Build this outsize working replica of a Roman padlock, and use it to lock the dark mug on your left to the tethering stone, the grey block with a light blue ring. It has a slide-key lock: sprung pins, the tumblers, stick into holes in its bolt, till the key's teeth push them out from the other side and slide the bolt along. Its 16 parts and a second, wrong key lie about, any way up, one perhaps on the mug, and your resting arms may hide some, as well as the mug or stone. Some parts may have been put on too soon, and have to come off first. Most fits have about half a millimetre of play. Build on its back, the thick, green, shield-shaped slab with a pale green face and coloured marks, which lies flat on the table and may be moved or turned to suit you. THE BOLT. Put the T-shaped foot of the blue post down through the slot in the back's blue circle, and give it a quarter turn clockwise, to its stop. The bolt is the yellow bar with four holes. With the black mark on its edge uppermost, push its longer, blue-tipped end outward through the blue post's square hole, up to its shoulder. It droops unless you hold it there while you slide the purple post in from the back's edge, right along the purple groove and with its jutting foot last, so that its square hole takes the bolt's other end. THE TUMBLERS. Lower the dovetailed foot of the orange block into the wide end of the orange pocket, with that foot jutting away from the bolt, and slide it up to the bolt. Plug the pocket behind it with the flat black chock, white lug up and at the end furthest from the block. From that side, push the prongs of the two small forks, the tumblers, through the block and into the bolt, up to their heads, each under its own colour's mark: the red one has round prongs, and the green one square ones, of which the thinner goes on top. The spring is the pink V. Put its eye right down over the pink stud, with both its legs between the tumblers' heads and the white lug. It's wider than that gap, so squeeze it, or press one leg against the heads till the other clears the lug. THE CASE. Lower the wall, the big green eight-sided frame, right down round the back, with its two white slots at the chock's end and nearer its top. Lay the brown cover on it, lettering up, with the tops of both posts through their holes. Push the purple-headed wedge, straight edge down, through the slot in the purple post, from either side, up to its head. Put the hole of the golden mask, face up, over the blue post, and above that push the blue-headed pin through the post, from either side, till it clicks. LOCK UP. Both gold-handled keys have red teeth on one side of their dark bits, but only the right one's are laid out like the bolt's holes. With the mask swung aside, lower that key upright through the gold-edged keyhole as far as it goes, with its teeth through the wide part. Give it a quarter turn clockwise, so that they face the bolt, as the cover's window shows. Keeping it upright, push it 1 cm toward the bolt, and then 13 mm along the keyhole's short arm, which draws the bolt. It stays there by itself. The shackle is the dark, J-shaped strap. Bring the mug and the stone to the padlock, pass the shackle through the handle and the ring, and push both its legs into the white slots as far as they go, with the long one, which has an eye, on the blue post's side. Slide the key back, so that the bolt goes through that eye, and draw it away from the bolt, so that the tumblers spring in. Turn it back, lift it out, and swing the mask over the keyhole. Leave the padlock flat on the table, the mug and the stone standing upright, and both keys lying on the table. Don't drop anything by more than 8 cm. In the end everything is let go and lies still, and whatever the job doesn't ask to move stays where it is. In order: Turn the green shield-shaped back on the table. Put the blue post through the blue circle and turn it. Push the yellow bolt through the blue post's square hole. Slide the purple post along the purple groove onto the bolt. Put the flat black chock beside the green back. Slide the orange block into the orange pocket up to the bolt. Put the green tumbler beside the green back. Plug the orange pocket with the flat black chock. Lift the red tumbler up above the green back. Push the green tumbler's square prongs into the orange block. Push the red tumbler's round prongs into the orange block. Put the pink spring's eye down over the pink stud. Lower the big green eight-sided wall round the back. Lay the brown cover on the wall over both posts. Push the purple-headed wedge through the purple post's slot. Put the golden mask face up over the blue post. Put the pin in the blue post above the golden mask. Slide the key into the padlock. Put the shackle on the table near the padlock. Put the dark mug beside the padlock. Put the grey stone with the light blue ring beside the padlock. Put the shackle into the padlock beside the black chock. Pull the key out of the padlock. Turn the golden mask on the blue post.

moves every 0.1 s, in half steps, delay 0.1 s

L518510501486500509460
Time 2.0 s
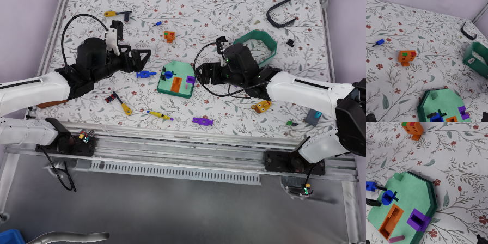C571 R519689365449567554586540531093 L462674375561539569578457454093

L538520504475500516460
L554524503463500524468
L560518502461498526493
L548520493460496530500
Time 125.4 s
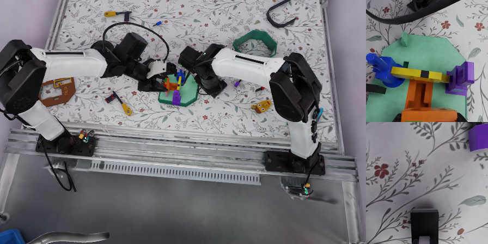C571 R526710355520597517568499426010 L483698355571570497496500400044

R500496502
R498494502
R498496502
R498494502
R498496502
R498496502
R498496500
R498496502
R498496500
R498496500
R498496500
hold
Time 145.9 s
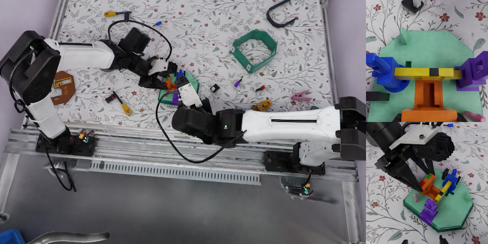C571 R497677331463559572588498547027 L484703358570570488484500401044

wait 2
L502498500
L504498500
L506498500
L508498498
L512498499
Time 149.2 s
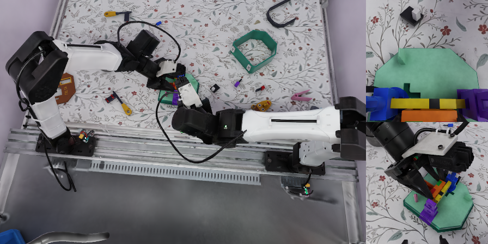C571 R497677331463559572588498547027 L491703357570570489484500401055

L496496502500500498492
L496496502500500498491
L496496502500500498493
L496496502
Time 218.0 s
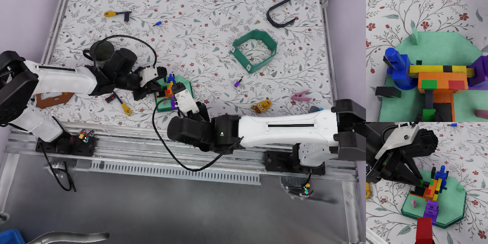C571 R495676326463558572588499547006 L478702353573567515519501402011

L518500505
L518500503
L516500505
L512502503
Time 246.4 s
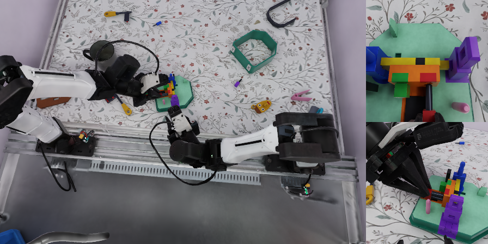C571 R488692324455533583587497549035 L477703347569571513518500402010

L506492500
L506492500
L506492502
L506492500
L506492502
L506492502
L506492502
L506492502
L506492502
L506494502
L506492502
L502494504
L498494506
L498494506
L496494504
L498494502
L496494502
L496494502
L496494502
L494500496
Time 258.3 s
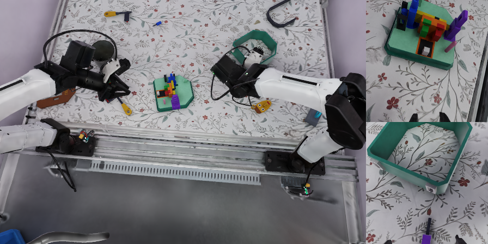C571 R554695363530573561585508449055 L451691345573568506534471410018

R592486491487550515500
R589486483489552515500
R585484477489552515500
R582484471489552515500
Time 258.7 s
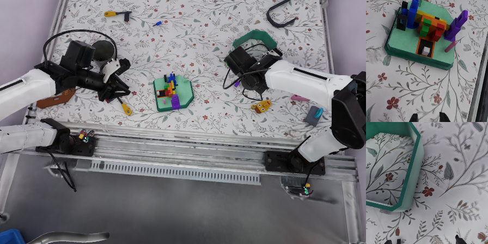C571 R569696362541578547570507429055 L451691345573568506534471410018

R580484467489554515500
R578482461489554515500
R576484457489554513500
R571484452489554513500
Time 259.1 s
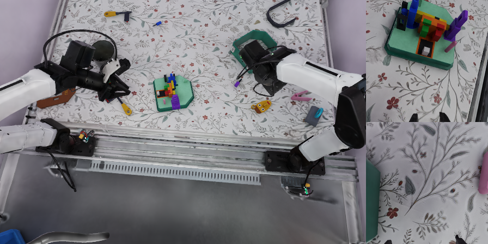C571 R582696358547582531549505413055 L451691345573568506534471410018

R567482450491552511500
R546482459492540508500
R538484464494534508500
R532486466494530506500
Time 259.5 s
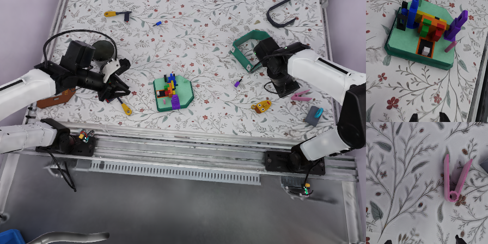C571 R591695352550585517530502405055 L451691345573568506534471410018

R532486468494530506500
R524486473496524504500
R519492479498518504500
R515496483498512504500
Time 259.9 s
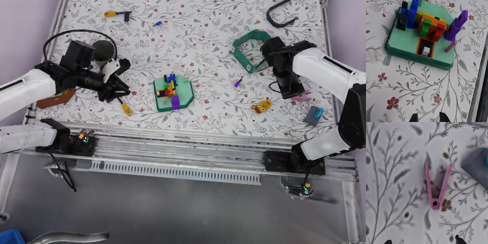C571 R595695350551585511520500402055 L451691345573568506534471410018

R517500485498510504500
R517504483498510504500
R515508483498508504500
R515510485498508504500
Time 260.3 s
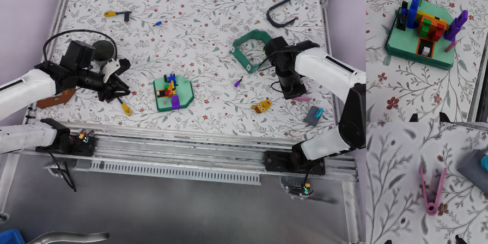C571 R597696349551586508516500401055 L451691345573568506534471410018

R511508489500506504500
R508504492500506504500
R504500492
R502498494
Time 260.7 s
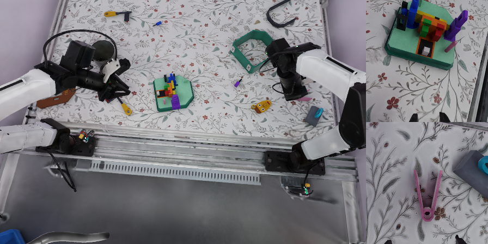C571 R598697348551586507514500401055 L451691345573568506534471410018

R502498492
R502498492
R502498492
R502498494
R502500494
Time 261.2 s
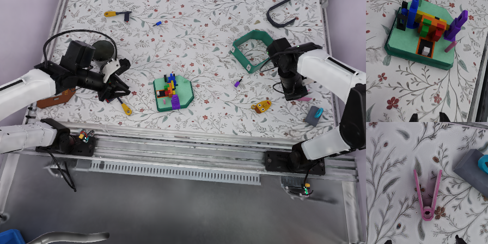C571 R598697348550586507513501401055 L451691345574568506534471410018

R502500494
R502500494
R502500496
R502500496
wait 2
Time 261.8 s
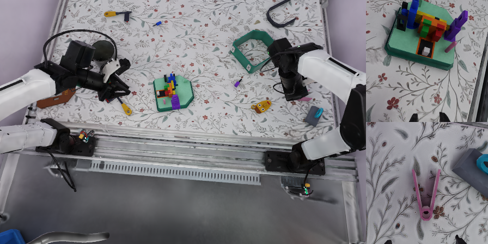C571 R598697348550587507513500401055 L451691345574567506534472410018

hold
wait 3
R508510502
R514522503
R520530505502502500500
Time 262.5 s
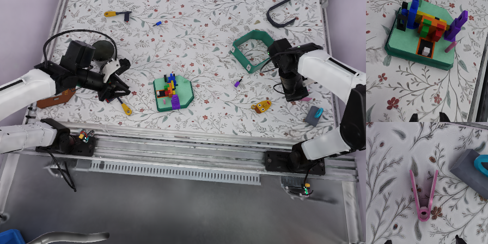C571 R600699346550586504511498401055 L451691345574567506534472410018

R519534515
R515534521
R513536523504496500500
R513536523504494500500
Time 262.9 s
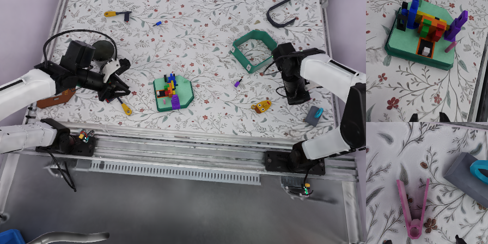C571 R603702345550587504509499400055 L451691345574567506534472410018

R511534523502494498500
R511530521502492498500
R507520522502492498500
R507520520502492498500
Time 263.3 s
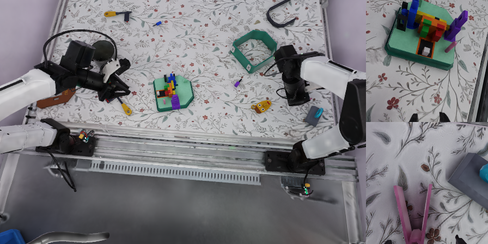C571 R604706346549587504509499400055 L451691345574567506534472410018

R509520517502494498500
R509524517502494498500
R511524515502494498500
R507518518502494498500
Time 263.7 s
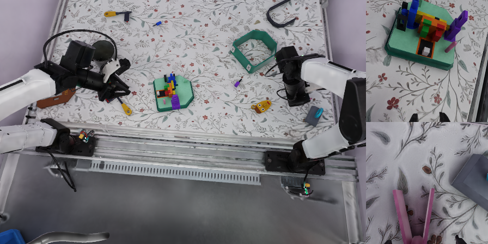C571 R605708346549587504509500400055 L451691345574567506534472410018

R505512518502494498500
R501508518502494498500
R501508516500494496500
R501508514500494496500
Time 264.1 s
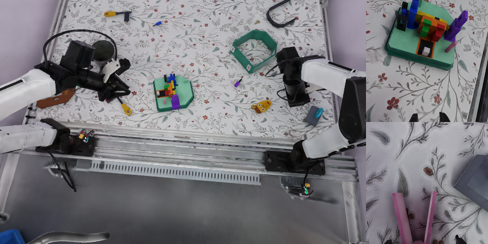C571 R606709347549587505509501400055 L451691345574567506534472410018

R501508514500494496500
R501504514
R501498512
R503496510
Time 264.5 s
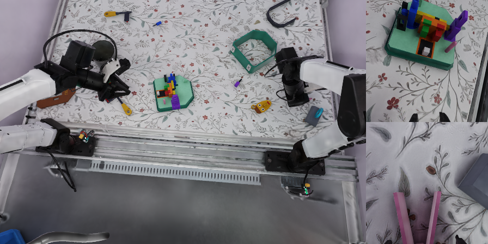C571 R606710348549587505511500401055 L451691345574567506534471410018

R502496506
R500496504
hold
hold
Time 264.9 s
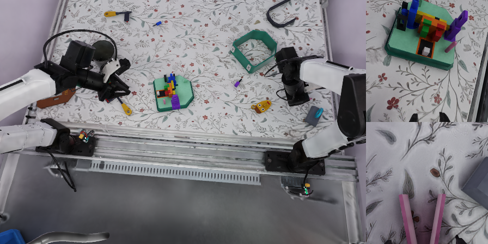C571 R606710348551586506512500401055 L451691345574567506534471410018

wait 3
R496498502
R496498502
R496498502
hold
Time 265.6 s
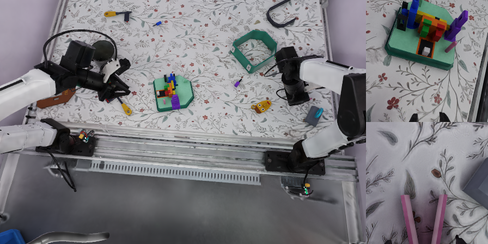C571 R606710349551586506512500401055 L451691345574568506534472410018

hold
R498500496
R498500496
hold
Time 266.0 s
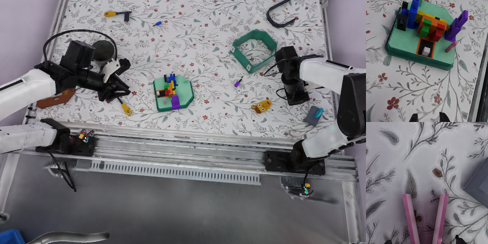C571 R606710349551586506512500401055 L451691345574568506534472410018

hold
hold
hold
R500500500500498502460
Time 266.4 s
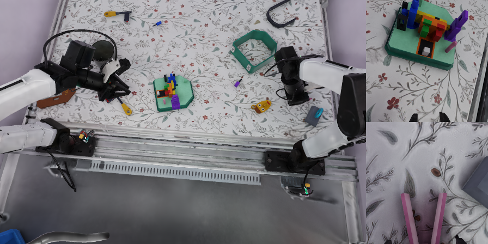C571 R606710348551586506511500401055 L451691345574568506534472410018

R500500500500498502460
R500500500500498502460
R500500500500498502482
R500500500500498502485
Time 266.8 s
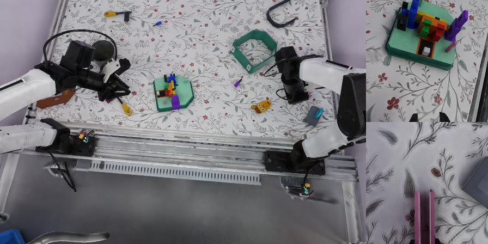C571 R606710348551586506511500401015 L451691345574568506534472410018

R500500500500498502485
R498486500500498502485
R498474502
R489452511500494502490
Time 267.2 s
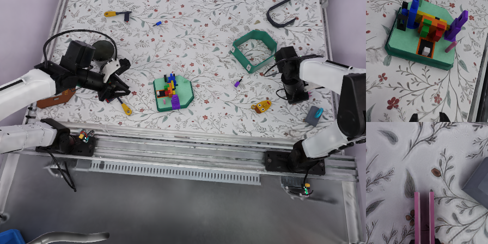C571 R606709348551586506512500401015 L451691345573568506534472410018

R481434519502490502490
R460434536500480502490
R442444541498470502490
R438460540494468502490
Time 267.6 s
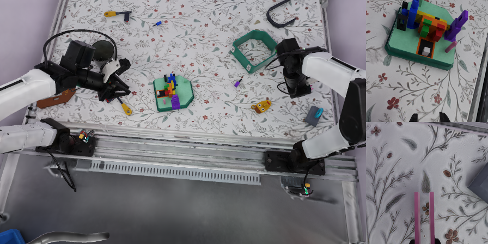C571 R602700354549586512519503402015 L451691345573568506534472410018

R432472538492466502490
R430480536490466501490
R430486534490466501490
R422484535492464500490
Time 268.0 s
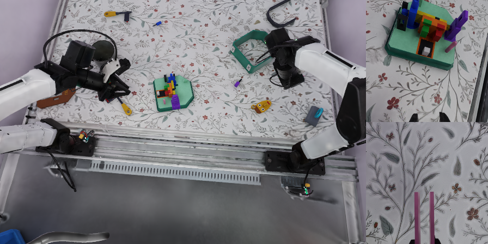C571 R591695361546586520536503407015 L451691345573568506534472410018

R420484535494464500490
R422486533494464500490
R418488531494464500490
R415488527494464500490
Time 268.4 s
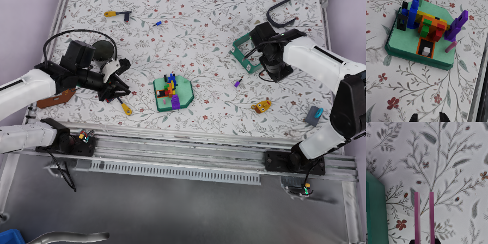C571 R580692366542587528552503414015 L451691345573568506534472410018

R415490525494466500490
R409490521494464500490
R409490517494464500490
R411492515494464500490
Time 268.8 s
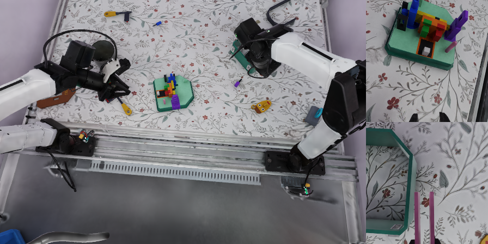C571 R567689370536587534566502425015 L451691345573568506534472410018

R409492511496464500490
R406492508496464500490
R406494506496464498490
R402494502496464498490
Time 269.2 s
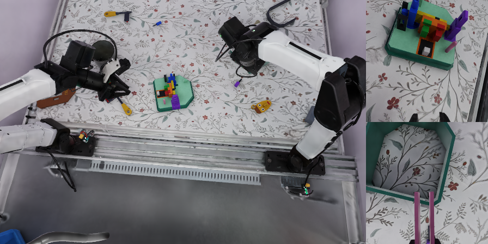C571 R553687372530587540578502438015 L451691345573568506534472410018

R402494498496464498490
R404494496496464500490
R401494490496464500490
R401496488498464500490
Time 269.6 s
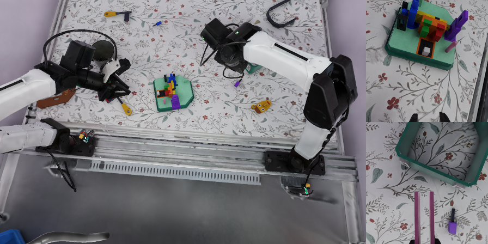C571 R539685371523587544588501453015 L451691345573568506534472410018

R401496484498464500490
R401498480498464498490
R400498476498464500490
R402498476498464500490
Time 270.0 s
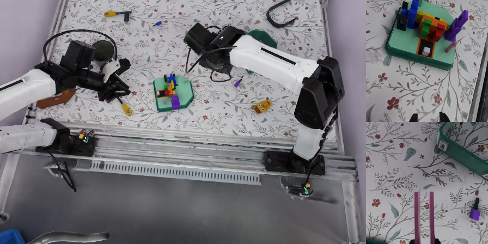C571 R524684368515587548595501469015 L451691345573568506534472410018

R404498470498464500490
R404498466498464500490
R404498464498466500490
R405500460498466500490
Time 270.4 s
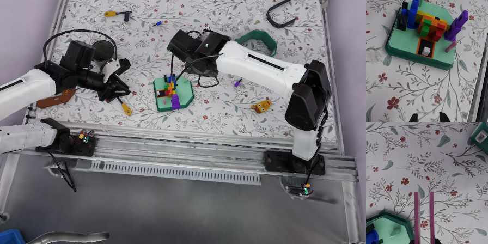C571 R511682363507587550599500486015 L451691345573568506534472410018

R405502456500466500490
R413504455500466498490
R413504451500466500490
R413502449500466500490
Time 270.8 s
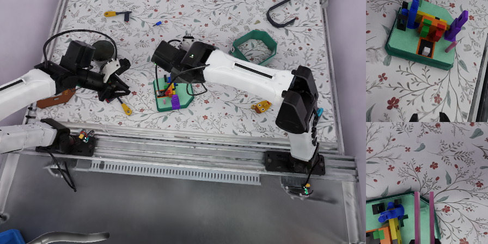C571 R499682356499586551600499503015 L451691345573568506534472410018

R434504464498476500490
R438504466500478502490
R444506465498480500490
R446508463500480500490
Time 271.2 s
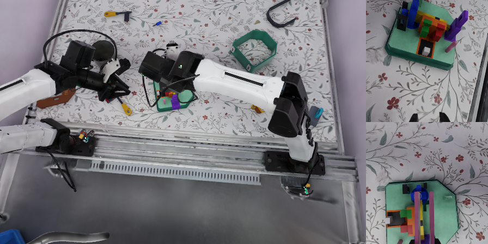C571 R490682351494586550599498514015 L451691345573568506534472410018

R439510460500478502490
R448526463498482502490
R454538471498488504490
R461534484500492506490
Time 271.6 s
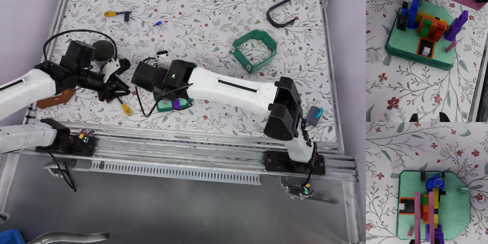C571 R485684345491587549597497523015 L451691345573568506534472410018

R467540492500496506490
R474544494
R480548495
R482550495
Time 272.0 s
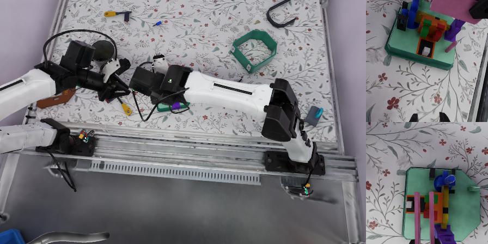C571 R483687344490586550597498524015 L451691345573568506534472410018

R484544495
R482540497
R482538497
R482540497
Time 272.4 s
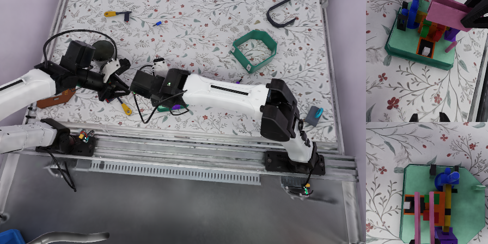C571 R483690344490586550597498524015 L451691345573568506534472410018

R484542495
R486536495
R486528495
R486522495
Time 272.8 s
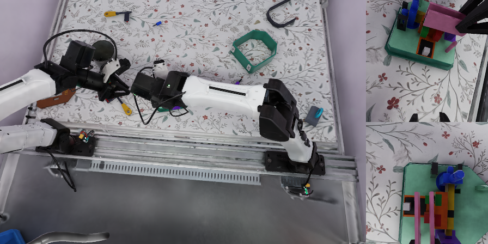C571 R483693344490586550597498524015 L451691345573568506534472410018

R486520497
R486520495
R486520495
R488520495
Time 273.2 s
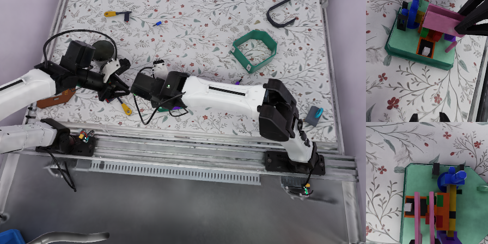C571 R482693344489586550597498524015 L451691345573568506534472410018

R492516496
R496508498
hold
hold
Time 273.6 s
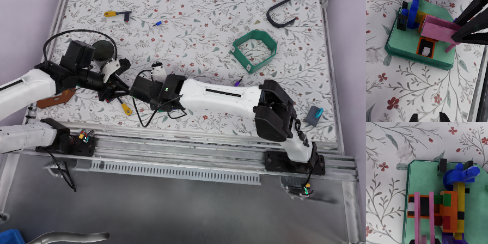C571 R481696344488586550597499525015 L451691345573568506534472410018

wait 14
R504502502498500500490
R506506504496498498490
R504506502
R504508500
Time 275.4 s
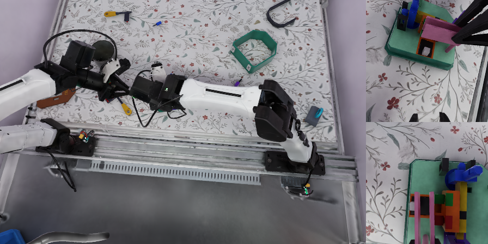C571 R480696343488587548597500525015 L451691345573568506534472410018

R504508502
R506508502
R506508504
R506510504
R504510504
R504510504
R504510504
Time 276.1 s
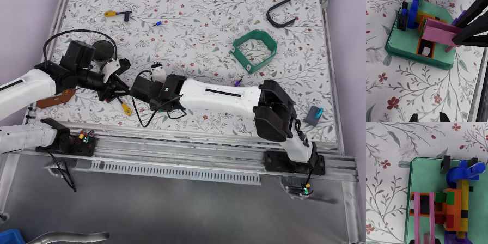C571 R480696343488587548597500525015 L451691345573568506534472410018

R504510502
R502508502
R502506502500498500490
hold
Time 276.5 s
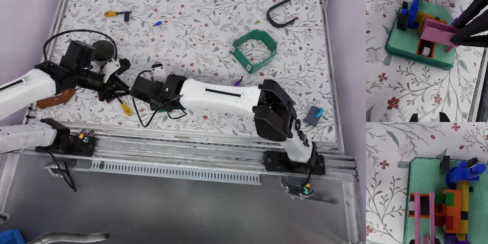C571 R480697343488587548597500525015 L451691345573568506534472410018

hold
hold
R502496500
R502496500
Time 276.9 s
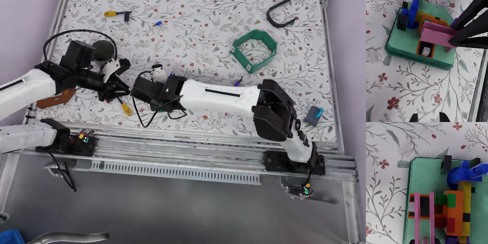C571 R480698344487587548597500526015 L451691345573568506534472410018

R502496500
R502496500
R502496500
R502496500
R502496500
R500496500
R500496500
R500496500
R498494500
R500496500
R500496500
R500496500
R500496500
R500496500
R500496500
R500496500
R500496500
R500496500
R500496500
R500496500
R502502500
R504508500500500498490
R506516500
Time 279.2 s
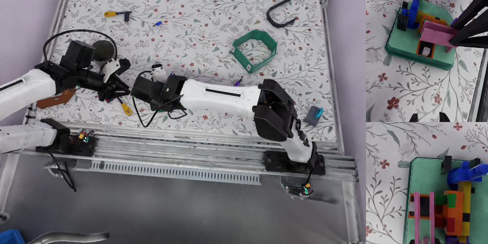C571 R480698344487587548596500526015 L451691345573568506534472410018

R506516500500500494490
R506518500
R506518500
R506524500
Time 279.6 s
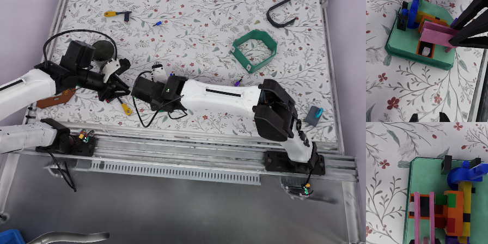C571 R480698344486587548596501526015 L451691345573568506534472410018

R506528500
R506532500
R506538500
R506540500
R506542500
R506542500500500494490
